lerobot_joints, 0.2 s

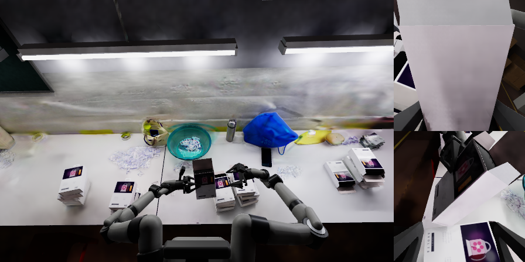R joints -24 77 -35 -107 48 -16 -70, 403 -170 301, -3 92 -38, 100 4 0, 75. L joints -19 52 -43 -106 66 11 -53, 401 1 243, 5 -100 -1, -80 -5 60, 48. Camera -90 -18 1289, 65 2 -76, 0 -100 -3
{"right_j1.pos": -24.4, "right_j2.pos": 77.3, "right_j3.pos": -34.7, "right_j4.pos": -107.1, "right_j5.pos": 47.9, "right_j6.pos": -15.6, "right_j7.pos": -69.8, "right_grip.pos": 83, "left_j1.pos": -19.2, "left_j2.pos": 52.4, "left_j3.pos": -43.4, "left_j4.pos": -105.9, "left_j5.pos": 65.7, "left_j6.pos": 11.0, "left_j7.pos": -52.6, "left_grip.pos": 53}

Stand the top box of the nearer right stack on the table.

{"right_j1.pos": -23.4, "right_j2.pos": 76.1, "right_j3.pos": -36.7, "right_j4.pos": -111.5, "right_j5.pos": 50.8, "right_j6.pos": -15.6, "right_j7.pos": -64.2, "right_grip.pos": 84, "left_j1.pos": -16.6, "left_j2.pos": 53.3, "left_j3.pos": -41.0, "left_j4.pos": -106.0, "left_j5.pos": 51.0, "left_j6.pos": -4.6, "left_j7.pos": -56.8, "left_grip.pos": 41}
